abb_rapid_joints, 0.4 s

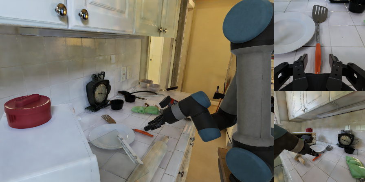R joints -238 -76 154 -213 -66 -22, 417 -230 55, 68 -33 -65, -44 -90 0, 47. Camera 511 505 469, -3 -95 -31, -100 1 6
MoveAbsJ [-238.4,-75.9,154.0,-212.8,-66.0,-22.0], vmax, fine, tool0;
g_MoveTo 47.0;

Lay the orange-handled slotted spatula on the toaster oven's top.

MoveAbsJ [-236.4,-69.2,151.3,-217.5,-67.5,-20.5], vmax, fine, tool0;
